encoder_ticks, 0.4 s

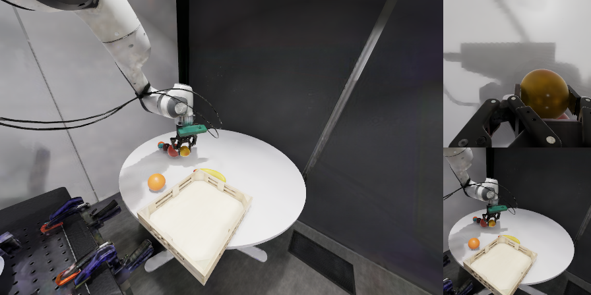R joints 8 41 2 -102 -1 144 -60, 647 105 60, 1 0 -100, -95 32 -1, 55. Camera 194 -424 476, 74 48 -47, 58 -80 11
2135,2518,2065,885,2034,3686,1360,55

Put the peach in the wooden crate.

2015,2364,2067,694,2036,3712,1189,15
